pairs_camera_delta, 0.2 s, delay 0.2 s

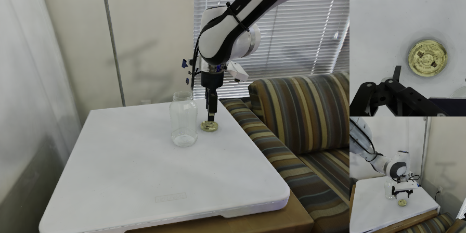R 127 -6 762, 3 87 49, -6 49 -87, 88. Camera 422, -4 -88 -48

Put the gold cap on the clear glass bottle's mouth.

position x=+3 y=+36 z=+18 rotation rx=+0.1 ry=+0.0 rz=+0.0 grip=+1
